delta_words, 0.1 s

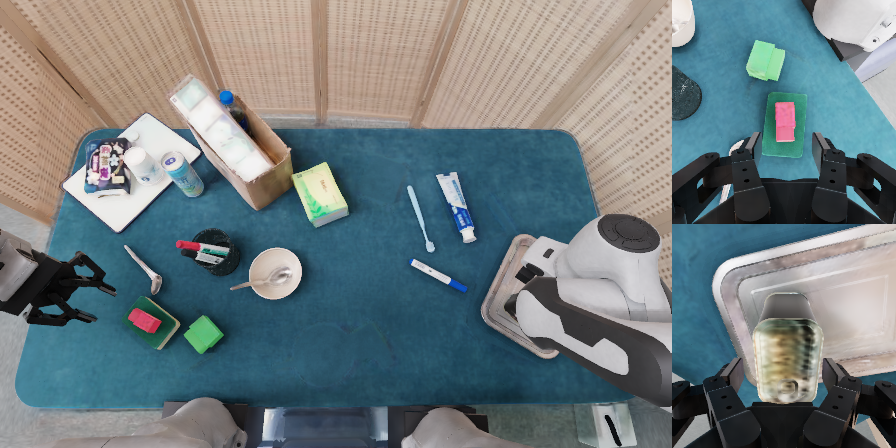R 446 760 102, 17 97 -18, 71 1 71, 70. L -442 701 105, 40 88 -23, -48 -1 -88, 46. Camera 855, 1 93 36, 100 -2 0

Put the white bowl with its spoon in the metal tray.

R left 41 up 61 away 17 cw 2 tipleft 2 close 34 L right 0 close 1
